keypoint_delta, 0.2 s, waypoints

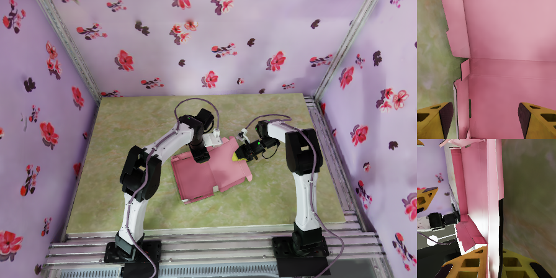R 120 933 509, -85 43 -30, 41 90 15, 2. L -27 895 523, 13 98 16, 33 11 -94, 59. Camera 986, 1 84 55, 100 -1 0

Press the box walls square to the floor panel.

R500500499502505503499496501 L482512475506496474505509484
